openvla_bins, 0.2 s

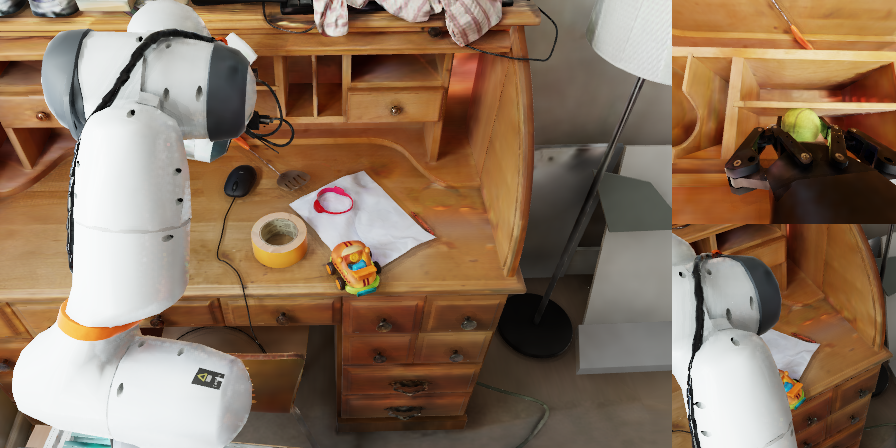R -228 -325 1245, -2 -31 95, -100 2 -2, 61. Camera 957, 0 -68 -73

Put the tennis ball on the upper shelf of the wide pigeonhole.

128 129 128 128 128 128 231
